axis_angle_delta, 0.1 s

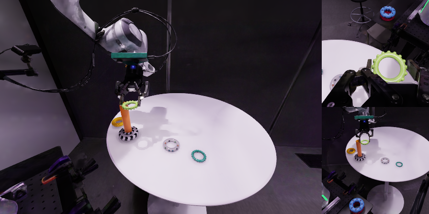R 467 -17 227, -54 -47 -70, -64 77 -2, 66. Camera 254 -418 454, 60 63 -48, 72 -69 -1

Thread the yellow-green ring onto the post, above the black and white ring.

position: 0.5 5.4 1.7; rotation: 0.99 -0.06 -0.10 1.4; gripper: 2.6
